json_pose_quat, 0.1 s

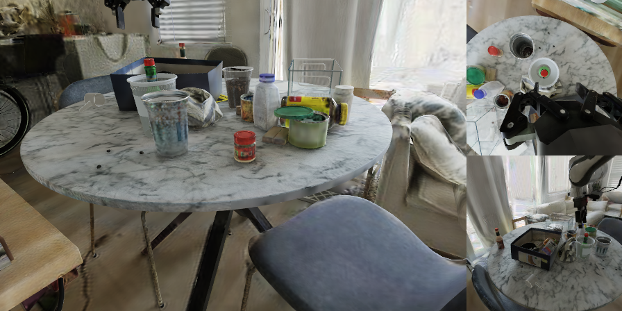R 472 -61 244, -20 -9 -98, -37 93 -1, 84. Camera 55 -646 253, 71 55 -44, 60 -80 -3
{"arm": {"position": [0.472, -0.061, 0.244], "rotation": [0.108, 0.184, -0.977, 0.026], "gripper": 0.084}}

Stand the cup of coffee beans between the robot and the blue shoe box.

{"arm": {"position": [0.512, -0.076, 0.246], "rotation": [0.078, 0.256, -0.963, 0.032], "gripper": 0.079}}
